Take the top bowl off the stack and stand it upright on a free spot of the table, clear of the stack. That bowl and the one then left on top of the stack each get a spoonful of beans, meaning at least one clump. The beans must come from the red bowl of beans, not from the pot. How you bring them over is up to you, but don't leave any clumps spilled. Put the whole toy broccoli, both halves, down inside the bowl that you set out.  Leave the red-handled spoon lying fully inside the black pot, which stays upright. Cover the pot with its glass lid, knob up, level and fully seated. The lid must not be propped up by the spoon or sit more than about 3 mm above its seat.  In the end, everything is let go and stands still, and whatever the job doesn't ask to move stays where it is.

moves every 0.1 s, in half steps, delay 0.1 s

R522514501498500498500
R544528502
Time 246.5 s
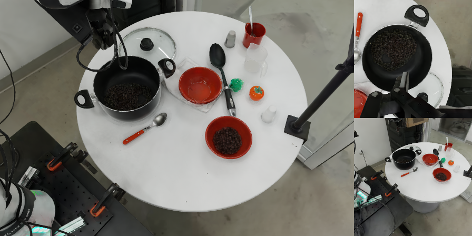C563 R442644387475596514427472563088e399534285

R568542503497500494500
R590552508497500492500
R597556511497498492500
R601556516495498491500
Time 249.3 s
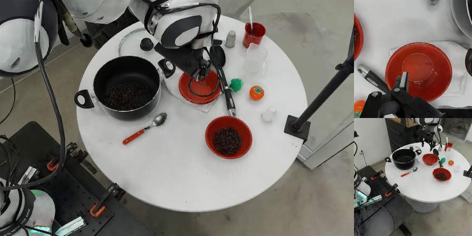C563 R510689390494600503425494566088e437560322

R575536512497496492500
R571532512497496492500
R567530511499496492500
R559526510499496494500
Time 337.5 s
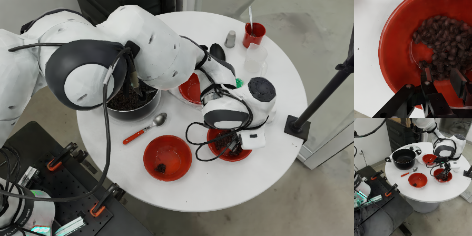C563 R550723339500600500562500579032e457586324

R499498506500460500500
R499498508500456500500
R499496508500452502500
R499494508500450502500
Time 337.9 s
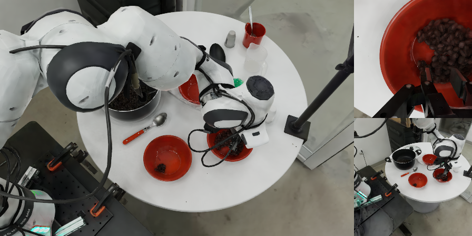C563 R550723340501600499544501590032e458586324

R499494508502450500500
R501494508502450500500
R499494508502450500500
R499494508502450500500
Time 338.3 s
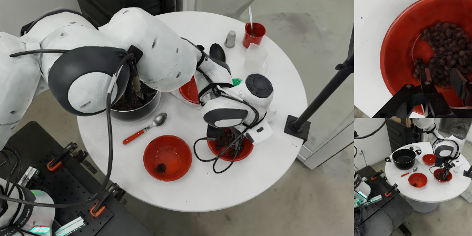C563 R549723341501600499523501597032e458585322

R497494508502450500500
R497494506500450500500
R495494505500450500500
R495496503500450502500
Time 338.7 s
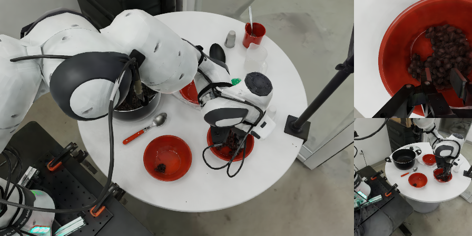C563 R549723343501600499493501600032e459585320

R495496503500452502500
R495496503500452502500
R498496502500458500500
R498496502502464500500
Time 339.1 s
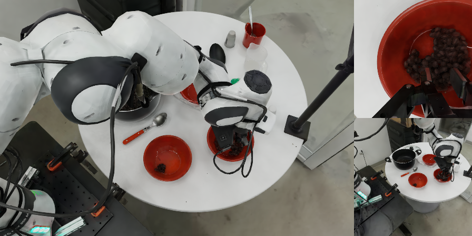C563 R549723345501600499468501595032e460584319

R498496500502474500500
R498496498500482500500
R499496494500490500500
R499496494
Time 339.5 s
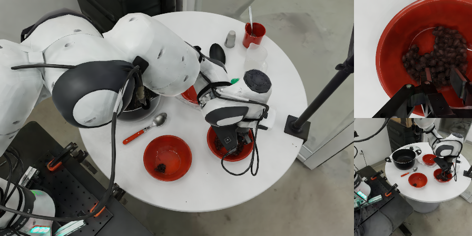C563 R549723346501600500455500589032e461584318

R497498494
R497498494
R497498494
R497498494
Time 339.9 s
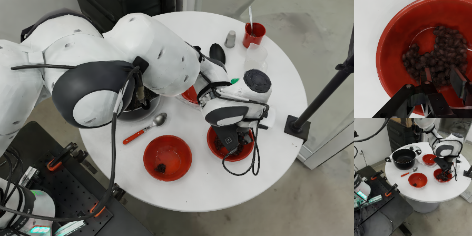C563 R549723346501600500454500589032e461584317

R497498495
R498498498
hold
hold
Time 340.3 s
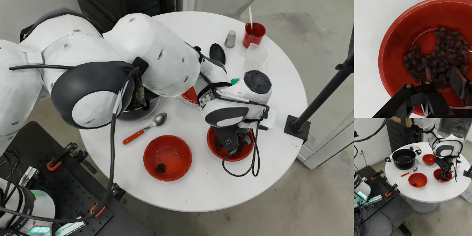C563 R548722345501600500454500589032e461583317

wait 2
R481504491505500505500
R466508485511500508500
R466506485511500508500
R472514486511502506500
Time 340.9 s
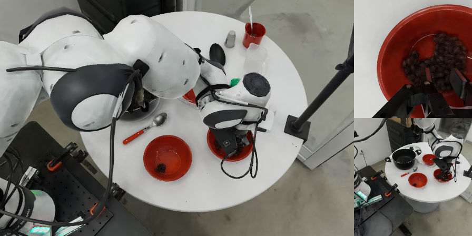C563 R546723344499600502453498588032e461582316

R477518493509504505500
R480524499510504503500
R486520502508502503500
R494522503506502501500
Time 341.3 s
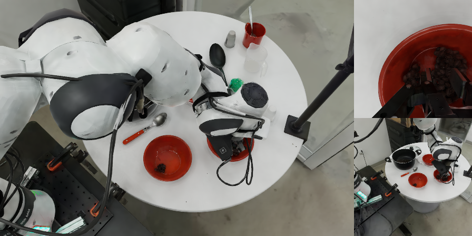C563 R542726342497600505453494588032e462581313

R499522504
R503526505
R503526505
R505530505
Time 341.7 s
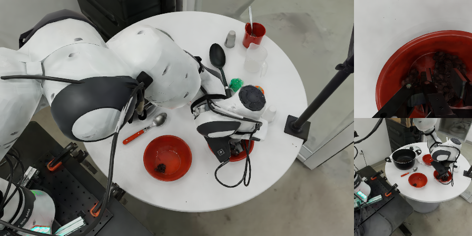C563 R541727342496600506453493588032e463582312

R505532505
R507530505
R509526505
R511522506
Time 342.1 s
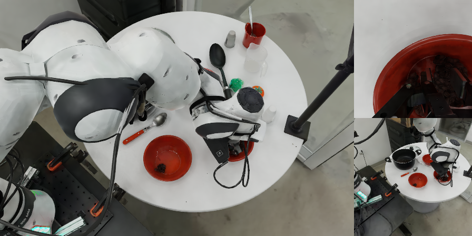C563 R540729341496600506453493588032e463583312

R511518506
R513516506
R511516508
R513516506
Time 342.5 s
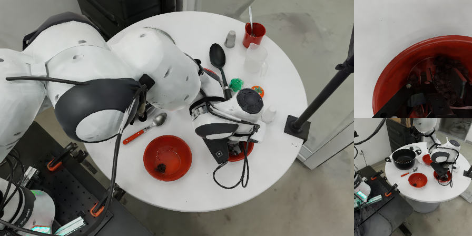C563 R540730341496600507453492588032e463583312

R511512506
R510508503
R506504501
hold
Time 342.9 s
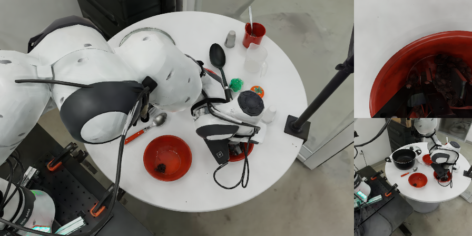C563 R541732342496600508454491588032e464585313

hold
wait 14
R499498496
R501498492
R504498488
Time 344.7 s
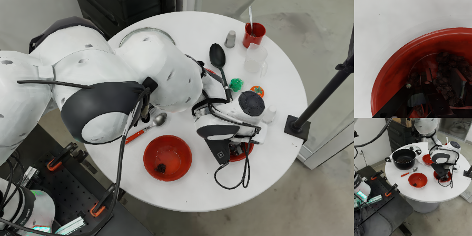C563 R542732342497600508454492588032e464586313

R506498487
R506498487
R506498487
R505498491
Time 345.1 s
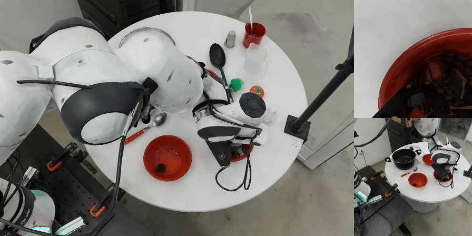C563 R543731340497600507454493588032e464586312

R503498494
hold
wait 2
R506498501
R509498505
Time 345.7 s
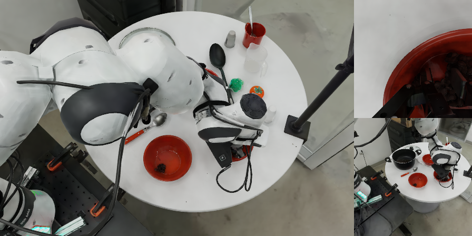C563 R543731339497600507454493588032e464586312

R515498508
R520498513
R522500513
R524504513
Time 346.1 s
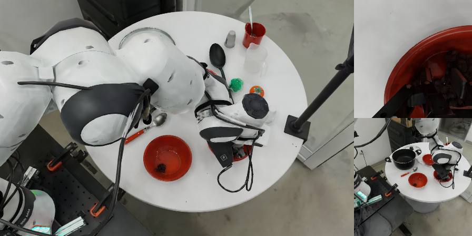C563 R544731340497600507454492588032e465586312

R521506509
R517506506
R514508504
R510510503
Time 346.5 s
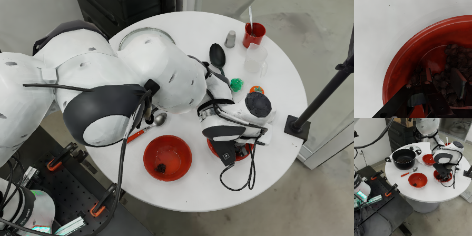C563 R546731341497600508453492588032e465587312

R508510503
R506508503
R504504503
R504502503
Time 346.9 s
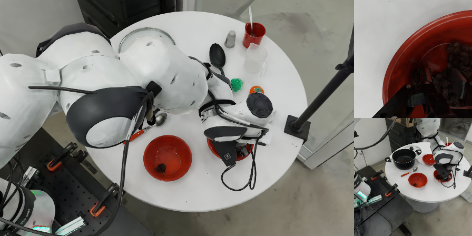C563 R547732341496600508453492588032e465588312

hold
hold
hold
hold
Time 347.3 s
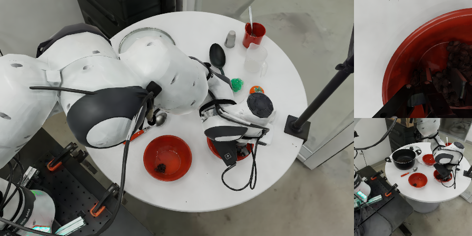C563 R547732341496600508453491588032e466588312

R500504500500502500469
R500504500500502500469
R498504498500500500471
R494506499500500502479
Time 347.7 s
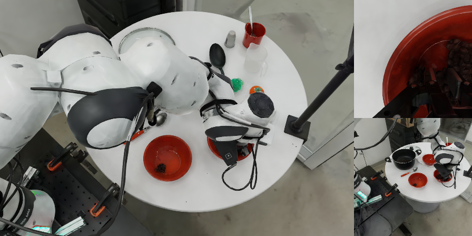C563 R548732341497600508454491588022e466589312

R494506499498500502479
R494506499498500502479
R494506499
R494506499
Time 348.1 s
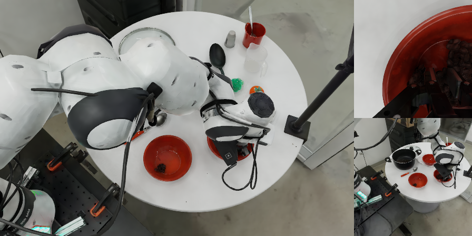C563 R548732341497600508454491589022e466589312

R494506499
R494506499
R494506499
R494506499
R494506499
R494506499
R494506499
R494506499
R494478499
R494452499
R488412514498486500490
R482374532496474497490
R468374554497470495490
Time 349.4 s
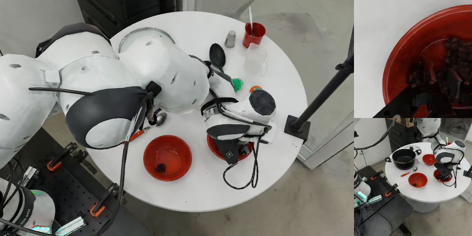C563 R548728342496600507452492587022e465587312

R452392570499470496490
R441418575496470497490
R447446551496478499490
R449462551498480500490
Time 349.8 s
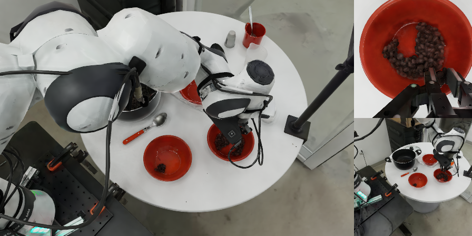C563 R545716354497600506441494580022e460579315

R452468554498482498490
R451468564498482498490
R458466553498486498490
R457466561498484498490
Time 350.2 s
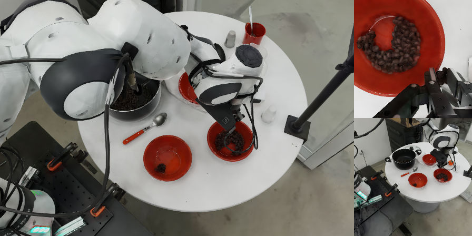C563 R539715364497600504434495575022e457578319

R459466565498484498490
R455466575498482498490
R465468562498486498490
R467470566498486498490
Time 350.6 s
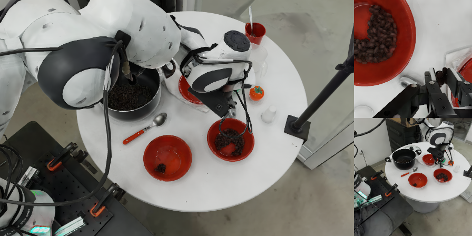C563 R533714374497600503428496569022e454578323

R468474570498486498490
R465478580498484498490
R473482567498488498490
R475500567499484496490
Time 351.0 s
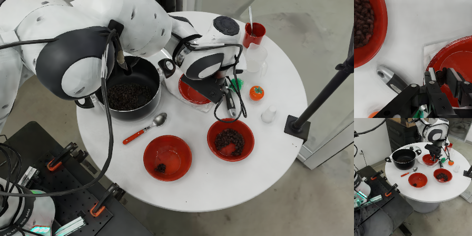C563 R527712384497600503423496564022e451578326

R476514569497480495490
R476524571497478495490
R482520560499482496490
R492526545499482496490
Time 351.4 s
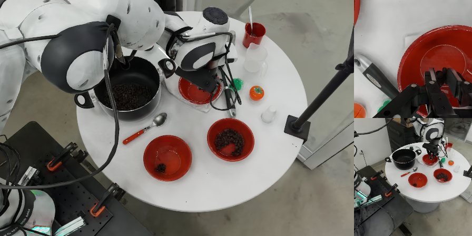C563 R522715393498600501418498557022e450582330

R500528528499484496490
R505528521499484496490
R507526519501484496490
R507514519503486496490
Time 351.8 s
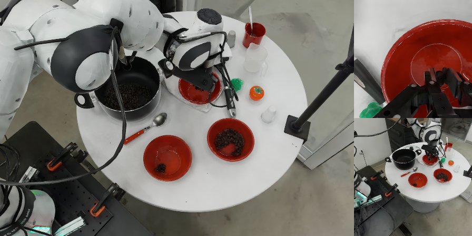C563 R521721397499600499414499552022e450587333

R508510517503490496490
R508506517503492496490
R508506515503492496490
R508506515503494496490
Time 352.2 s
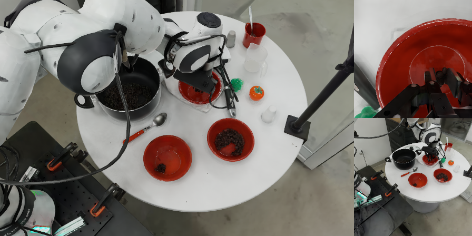C563 R521725397498600498413499549022e451590334

R508506515505494497490
R508504515505494495490
R508500515505494495490
R510494517505494495490
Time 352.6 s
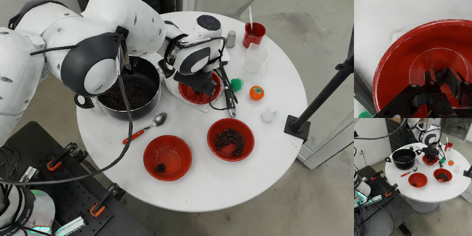C563 R520728397498600498413499549022e451592334

R510490517505494495490
R510488517505494495490
R510488517505494495490
R508488515505494495490
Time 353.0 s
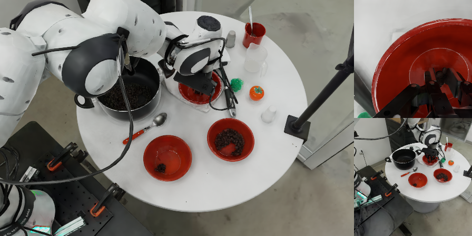C563 R521728397498600498413499549022e451592335

R506490513505496497490
R503492508
R499494504
R500496502
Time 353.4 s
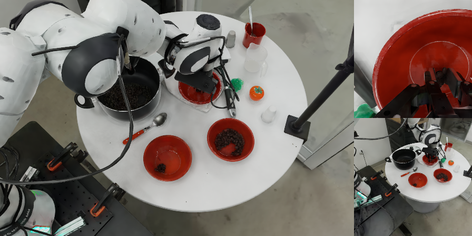C563 R522727399500600500412500547022e451592335

R498496500
R498496498
R498496498
R498496498
R498496498
R498496498
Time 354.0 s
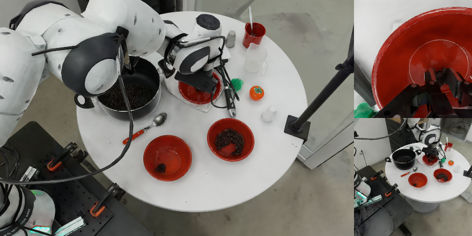C563 R522727399500600500412500547022e451592335

R498496498
R498498498
R496498497
R496500497
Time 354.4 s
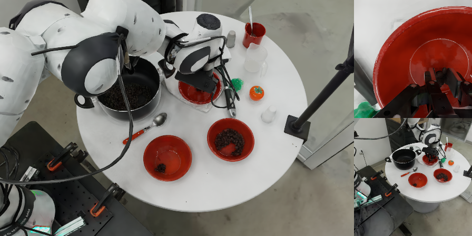C563 R522727399500600500412500547022e451592335

R496500497
R497500495
R497500495
R497500495
R496500497
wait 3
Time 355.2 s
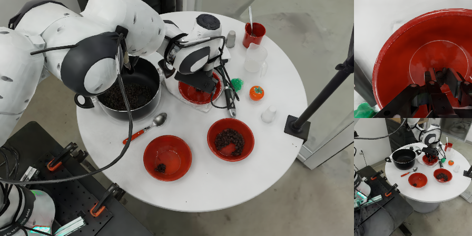C563 R522727399500600500412500547022e451592335

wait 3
R500500500500500500540
R500500500500500500540
R500500500500500500540
R500500500500500500539
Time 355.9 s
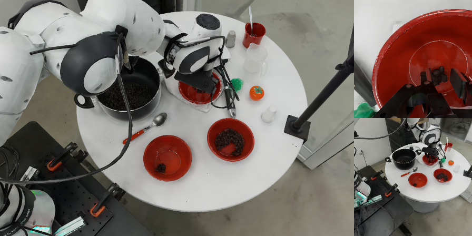C563 R521727399500600500412500547037e451592335

R500500500500500500529
R500500500500500500519
R500500500500500500509
hold
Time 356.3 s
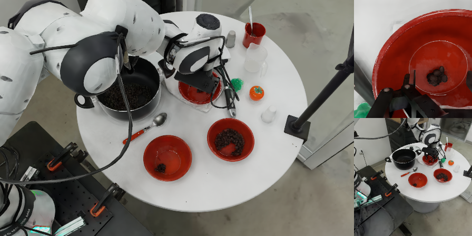C563 R521727399500600500412500547071e451592335

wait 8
R500476500
R502450500503500496500
R526420502505500491500
R550400501510500485500
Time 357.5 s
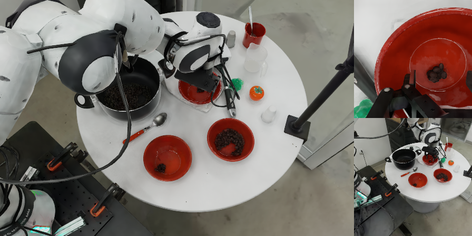C563 R522724399501600501412500547070e450590334

R573414500510498485500
R585436498510498487500
R591462498510498489500
R570486502507500493500
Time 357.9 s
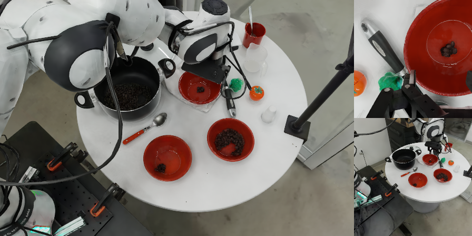C563 R531710399507600505412504547070e450583331

R572496508507500493500
R571504516505498493500
R570508520505498495500
R568512519505498495500
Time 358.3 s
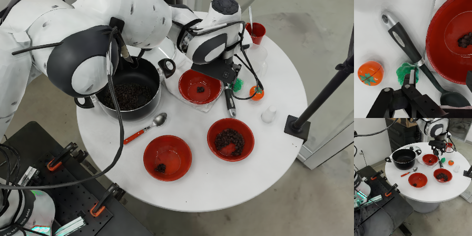C563 R540706398511599507412506547070e452584330

R562514517
R547516512
R541514512
R537514511502498500500
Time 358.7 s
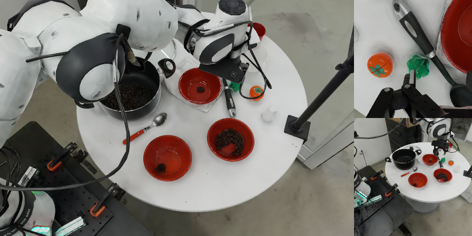C563 R546706399513599509412507547070e454587329

R537512511
R537512511502500500500
R537512511
R535514511502500500500
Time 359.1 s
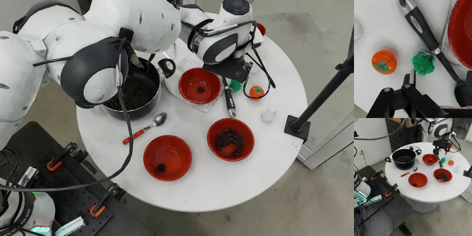C563 R549705400514599510412508547070e455590329

R529514508
R523516507
R517516506
R515514506
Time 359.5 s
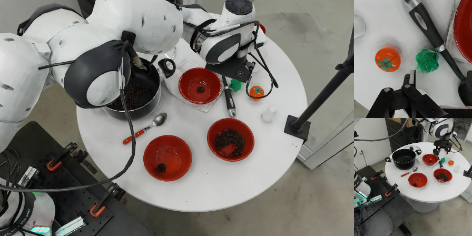C563 R551705400515598510412508548070e456591329

R515514506
R515514506
R515510508
R514502512
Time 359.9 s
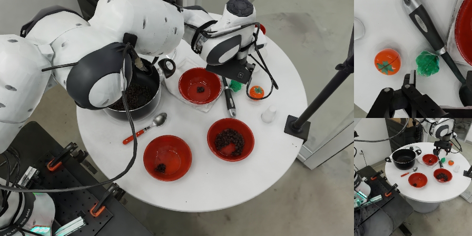C563 R551707399513599509412508547070e456593329

R513494512
R509490511
R503490506
R500494502
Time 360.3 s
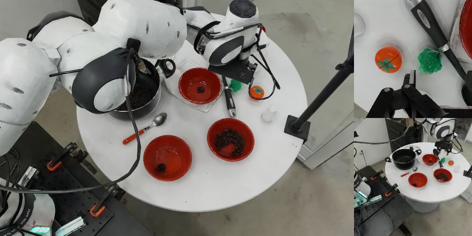C563 R553708401514599510412507547070e457595329

hold
R496500497
R497500495
R497500495
R497500495
R497500495
R497500495
R497500495
R496500497
hold
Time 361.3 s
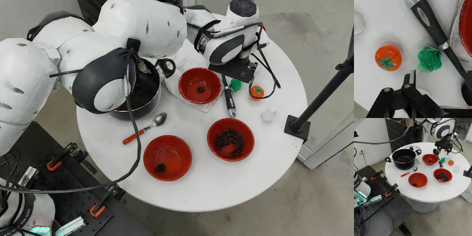C563 R553707401514599511412507547070e457595329

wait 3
R502504500502508500500
R504510503506516501500
R509522505510530503500
R515532510512542504500
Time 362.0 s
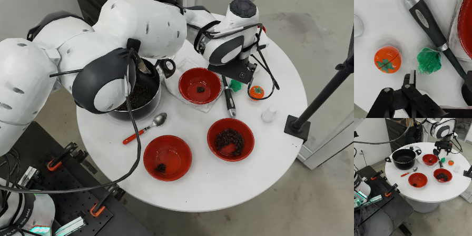C563 R553708401513599511414506550070e457596329

R522544513514550504500
R528552518516554502500
R535560523514548500500
R539566527512540498500
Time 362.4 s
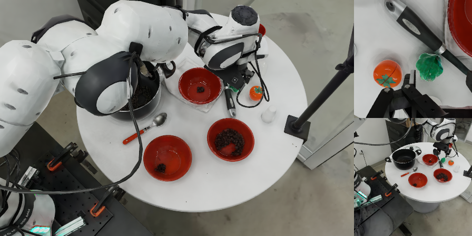C563 R552713400510599513427499568070e458599329

R537552525509528495500
R535550527507518493500
R533546527505510493500
R531542526505508493500
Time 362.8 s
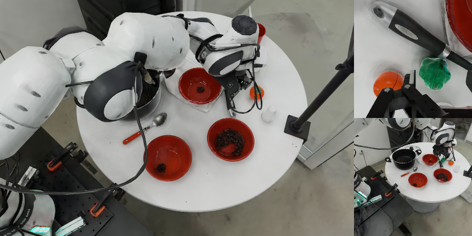C563 R554720401511598514436496577070e459606330

R529540524505506493500
R526530520505506495500
R524526519503504494500
R524524517503504494500
